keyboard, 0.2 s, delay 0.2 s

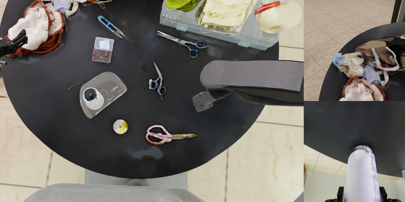R 333 763 208, 62 76 19, -29 0 96, 52. L -334 687 314, 12 56 82, 99 1 -15, 70. Camera 841, 4 98 20, 100 -4 0

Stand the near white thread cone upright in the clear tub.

R> a1 r19 x41
